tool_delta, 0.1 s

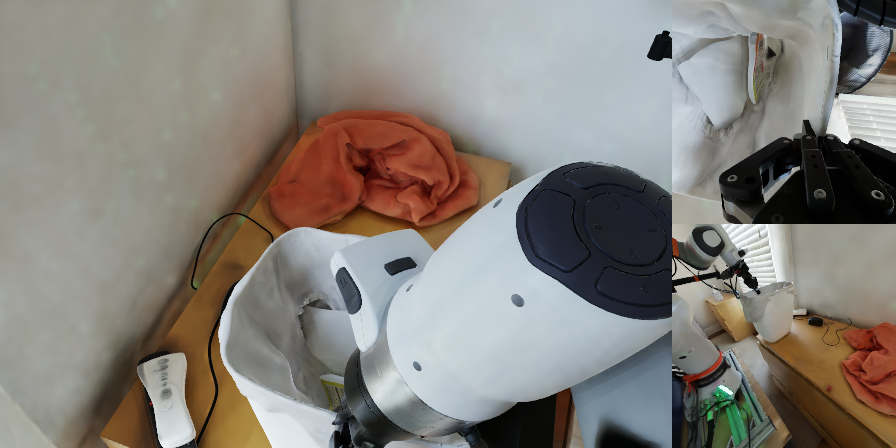R 6 468 215, -29 93 21, -32 11 -94, 5. Camera 744, 0 71 70, 100 0 0

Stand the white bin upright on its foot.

R499505504499500500530
